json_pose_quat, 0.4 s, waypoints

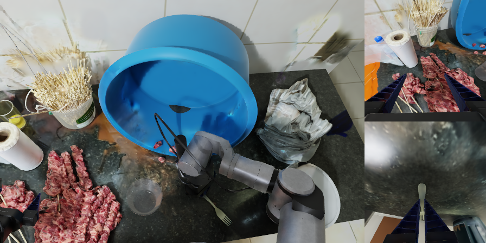R 307 -222 18, -21 -15 -97, 57 -82 0, 12. L 343 331 196, 80 -19 -58, -25 -97 -2, 103. Camera 152 -9 959, 43 -17 -89, -15 -98 12
{"right": {"position": [0.307, -0.222, 0.018], "rotation": [0.038, 0.946, 0.298, -0.124], "gripper": 0.012}, "left": {"position": [0.343, 0.331, 0.196], "rotation": [0.047, 0.880, -0.116, 0.458], "gripper": 0.103}}

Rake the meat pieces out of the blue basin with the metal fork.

{"right": {"position": [0.308, -0.223, 0.015], "rotation": [0.042, 0.946, 0.297, -0.127], "gripper": 0.034}}
